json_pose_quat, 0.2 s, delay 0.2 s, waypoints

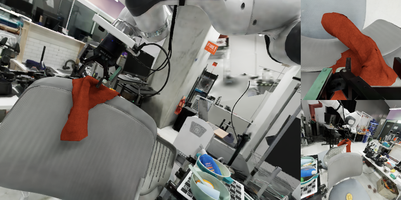R 714 298 371, 0 36 -93, 83 52 20, 71. Camera 293 602 507, 48 -85 -23, -75 -53 40
{"arm": {"position": [0.714, 0.298, 0.371], "rotation": [0.085, -0.464, -0.867, -0.161], "gripper": 0.071}}

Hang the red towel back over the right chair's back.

{"arm": {"position": [0.692, 0.295, 0.425], "rotation": [-0.007, -0.438, -0.891, -0.120]}}
